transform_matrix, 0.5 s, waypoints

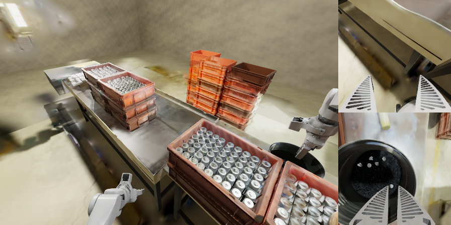R 490 -630 224, 6 -15 -99, 69 -71 14, 21. L 441 242 -47, 50 2 -86, 0 -100 -3, 119. Base. Camera 57 27 799, 81 0 -58, 0 -100 0
right matrix: 0.719 0.692 0.058 0.490 0.692 -0.707 -0.146 -0.630 -0.060 0.145 -0.988 0.224; gripper: 0.021
left matrix: 0.864 -0.002 0.503 0.441 -0.017 -1.000 0.024 0.242 0.503 -0.029 -0.864 -0.047; gripper: 0.119
base: 0.000 0.000 0.000

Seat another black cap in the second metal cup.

right matrix: 0.746 0.665 0.030 0.472 0.658 -0.730 -0.186 -0.649 -0.101 0.158 -0.982 0.154
